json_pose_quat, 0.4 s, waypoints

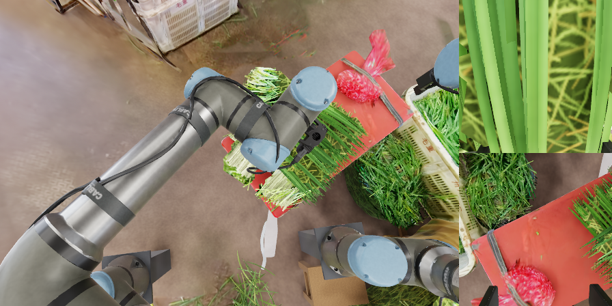R 406 -575 712, 0 1 -100, -4 100 1, 87. L 364 -152 631, 5 9 -99, -66 75 4, 88. Camera 148 -20 1329, 25 -1 -97, -13 -99 -2
{"right": {"position": [0.406, -0.575, 0.712], "rotation": [0.002, -0.020, 1.000, 0.004], "gripper": 0.087}, "left": {"position": [0.364, -0.152, 0.631], "rotation": [0.039, -0.351, 0.935, 0.034], "gripper": 0.088}}

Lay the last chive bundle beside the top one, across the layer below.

{"right": {"position": [0.406, -0.575, 0.711], "rotation": [0.003, -0.019, 1.000, 0.004]}, "left": {"position": [0.367, -0.153, 0.630], "rotation": [0.023, -0.352, 0.935, 0.027]}}
